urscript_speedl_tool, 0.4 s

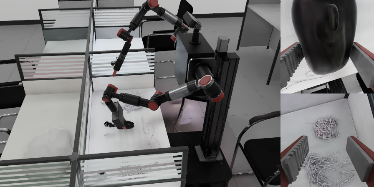R -184 1029 1764, -40 91 5, 16 1 99, 46. L -106 1218 1427, 31 90 30, -10 -28 95, 56. Camera 1275, 0 56 83, 100 0 0

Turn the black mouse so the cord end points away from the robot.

speedl(in_tool([0.000, 0.000, 0.000, 0.00, 0.00, 0.00]), a=5) # right
rq_move(86) # right
speedl(in_tool([-0.012, -0.040, 0.053, 0.12, -0.09, 0.29]), a=5) # left
rq_move(198) # left
